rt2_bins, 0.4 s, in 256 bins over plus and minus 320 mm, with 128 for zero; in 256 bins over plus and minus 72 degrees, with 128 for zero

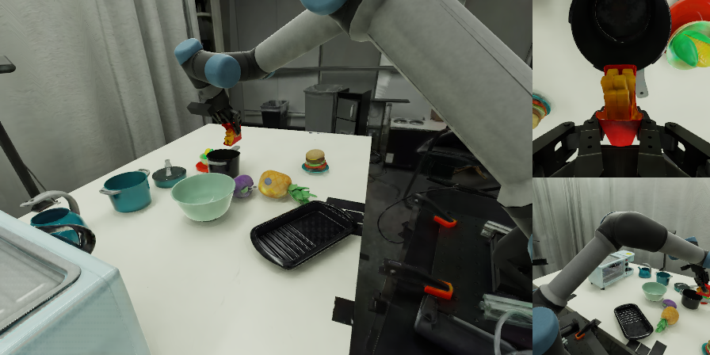R 802 -144 159, 0 -49 -87, 100 0 0, 29. Camera 187 495 421, 53 -71 -46, -81 -59 -4

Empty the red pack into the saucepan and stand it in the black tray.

0 128 133 128 107 128 128 255
